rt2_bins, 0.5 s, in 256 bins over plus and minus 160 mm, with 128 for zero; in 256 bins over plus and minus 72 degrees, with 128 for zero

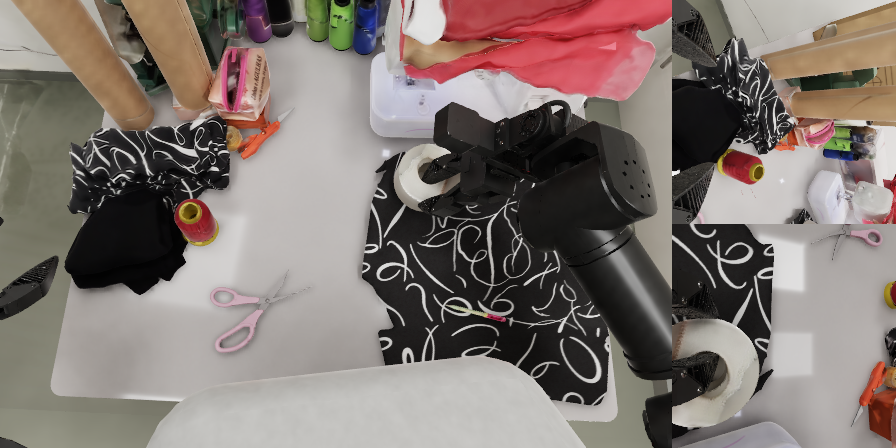R 453 -82 74, -2 47 -88, 100 2 -1, 32. L 270 439 189, 77 -33 -55, -39 -92 0, 92. Camera 162 17 822, 28 4 -96, 15 -99 0

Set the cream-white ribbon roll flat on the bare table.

0 50 221 120 124 127 191 255 128 128 128 128 128 128 0
